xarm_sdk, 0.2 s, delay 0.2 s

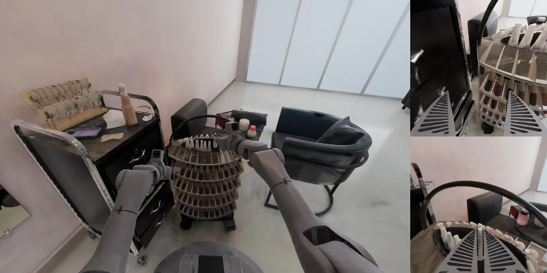R 624 -31 829, 86 37 -35, 40 -92 -1, 11. L 516 231 690, 77 2 -64, 1 -100 -1, 119. Base. Camera -115 23 1314, 83 1 -55, 1 -100 1
right.set_servo_cartesian([624.2, -30.9, 829.1, -178.3, -69.3, 21.7])
right.set_gripper_position(77)
left.set_servo_cartesian([516.3, 231.3, 690.0, -178.7, -50.5, -0.4])
left.set_gripper_position(844)
base.move(0.0, 0.0, 0.0)

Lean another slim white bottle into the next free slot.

right.set_servo_cartesian([598.2, -28.5, 827.7, -175.1, -55.1, 15.9])
right.set_gripper_position(37)
left.set_servo_cartesian([516.2, 231.3, 689.8, -178.7, -50.4, -0.4])
base.move(-0.1, 0.0, 0.0)
